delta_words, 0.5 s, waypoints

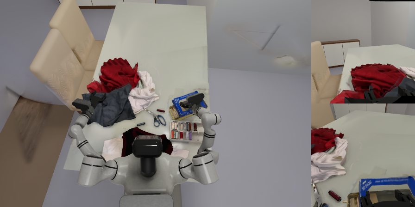R 201 1076 591, -24 69 68, 94 -1 34, 62. L -375 1053 642, 22 28 93, 97 4 -24, 62. Camera 1221, 0 88 47, 100 0 0

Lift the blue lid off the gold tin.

R left 67 down 21 away 26 tipnear 6 ccw 2 tipright 2
